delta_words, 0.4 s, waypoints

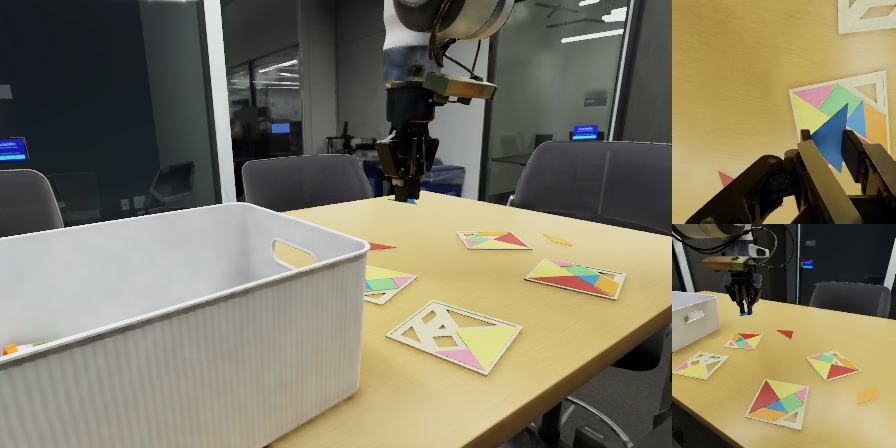R 115 119 640, -1 100 -1, -73 -2 -69, 28. Camera 273, 0 26 97, 100 2 0

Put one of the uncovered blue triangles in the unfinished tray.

R right 52 down 16 away 49 tipaway 1 cw 31 tipright 1 close 28
